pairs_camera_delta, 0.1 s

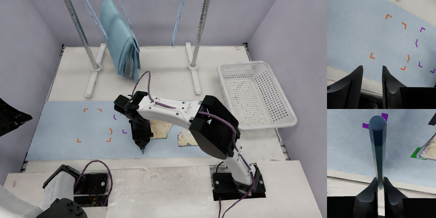R -91 153 660, -11 62 78, 97 -11 23, 7. L -412 27 453, -14 -30 94, 89 -45 -1, 24. Camera 692, 3 -44 -90

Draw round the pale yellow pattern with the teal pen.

R: position x=+7 y=-31 z=-5 rotation rx=+4.6 ry=-6.3 rz=+0.5 grip=-7 | L: position x=+18 y=-19 z=+24 rotation rx=+3.6 ry=+1.8 rz=+4.9 grip=-1
